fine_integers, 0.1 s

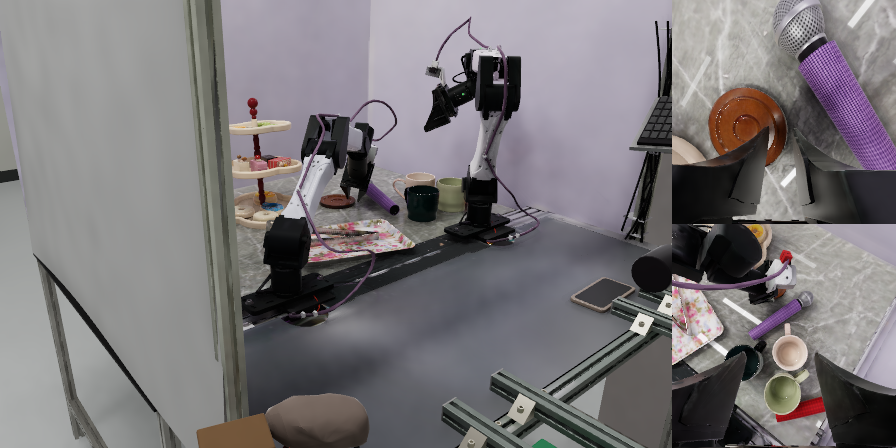R 240 -355 257, 72 51 -47, 58 -82 0, 87. L 389 -204 31, 52 -45 -73, -77 -61 -18, 28. Camera -881 879 583, 73 -58 -36, -62 -78 0
24011,-35539,25699,-23416,-7449,-14038,8654,38902,-20432,3057,24573,-12999,10715,2750

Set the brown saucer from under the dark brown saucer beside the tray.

24012,-35538,25700,-23413,-7444,-14045,8696,38790,-17105,6311,24403,-12751,11084,2836
